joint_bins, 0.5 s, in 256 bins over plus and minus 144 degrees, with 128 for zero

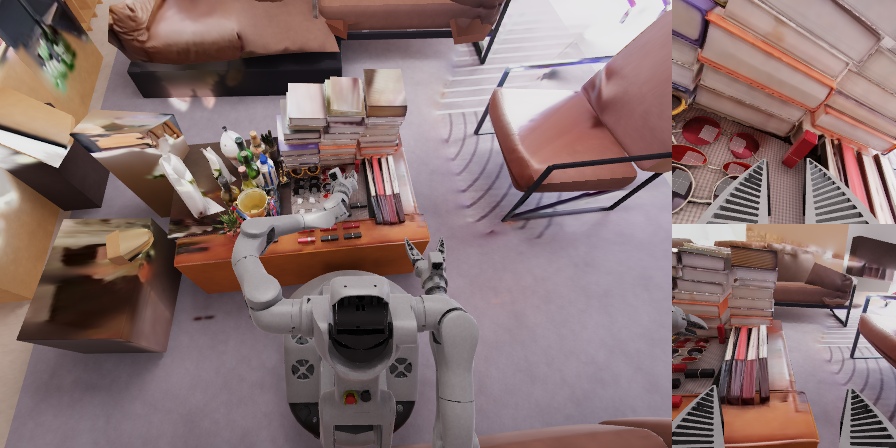R joints -127 3 9 -163 5 -17 5, 342 -277 203, 93 -4 -36, -3 -100 4, 119. L joints -15 28 101 -89 -116 -27 43, 727 -18 92, 83 -19 -53, 9 -88 46, 34. Camera -192 44 1383, 46 0 -89, -2 -100 -1

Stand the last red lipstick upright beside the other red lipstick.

128 128 128 128 128 128 128 251 133 132 113 119 107 120 135 76
